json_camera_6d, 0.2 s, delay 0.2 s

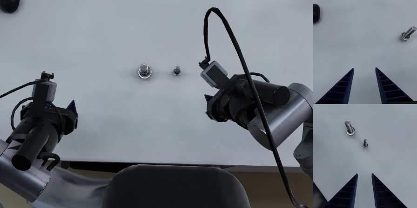R 133 -31 1038, -40 -21 89, 68 -72 13, 32. L -226 -8 1037, 14 -50 85, 98 20 -4, 48. Camera 1137, 0 -18 -98
{"right": {"position": [0.133, -0.031, 1.038], "rotation": [-0.613, -0.662, -0.432, 0.683, -0.718, 0.132], "gripper": 0.032}, "left": {"position": [-0.226, -0.008, 1.037], "rotation": [0.151, -0.841, -0.519, 0.979, 0.199, -0.039], "gripper": 0.048}}

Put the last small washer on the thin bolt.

{"done": true}
